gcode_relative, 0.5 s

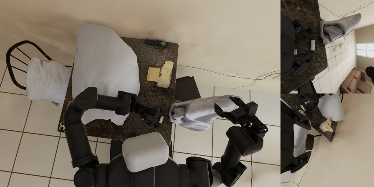R 375 -438 241, 74 33 -59, 39 -92 -3, 92. L 285 -124 12, -22 -67 -71, -95 32 0, 77. Camera 131 11 1278, 26 0 -97, 1 -100 0

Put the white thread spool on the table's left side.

T2 G91 G1 X0.9 Y0.1 Z0.8 A-0.3 B0.2 C-0.2 S16.2
